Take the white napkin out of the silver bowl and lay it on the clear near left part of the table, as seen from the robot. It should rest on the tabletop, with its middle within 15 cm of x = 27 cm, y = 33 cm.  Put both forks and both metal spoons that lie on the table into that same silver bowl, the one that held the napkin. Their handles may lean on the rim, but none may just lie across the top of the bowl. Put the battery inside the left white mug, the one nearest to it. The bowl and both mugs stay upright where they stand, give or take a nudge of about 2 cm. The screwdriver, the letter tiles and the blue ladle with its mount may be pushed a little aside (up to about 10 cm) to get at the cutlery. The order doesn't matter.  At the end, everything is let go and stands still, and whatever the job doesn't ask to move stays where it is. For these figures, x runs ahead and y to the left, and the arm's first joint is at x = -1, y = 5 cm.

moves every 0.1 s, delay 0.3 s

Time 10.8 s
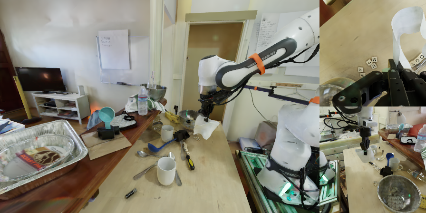C520 R571584413515598510423518438004e659472358

R488521405496502508496
R488521405496502508496
R487521405495502508496
R487522404495502507496
R487523404494502507496
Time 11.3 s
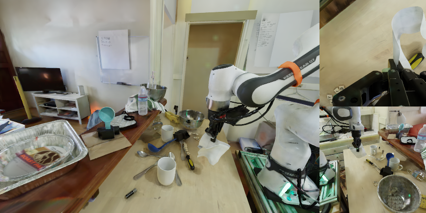C520 R568593377508599507422511438004e667474355

R486524405495501505496
R485526405495501504496
R485526415495502502496
R485525423495502500496
R485525444495502499496
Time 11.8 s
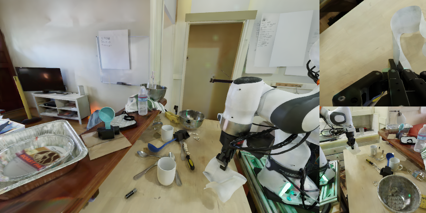C520 R566602343499600505422502437004e665474356

R486526461495502498496
R487519475495502498540
R489512483496502498540
R488505487496502499540
R488500488497502500534
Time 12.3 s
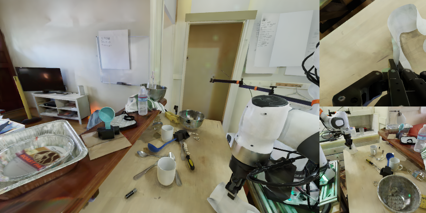C520 R565611327498600504422501437007e654471355

R488499490497502500524
R488498490497502500515
R490499491497502500506
R494500493
R497501496
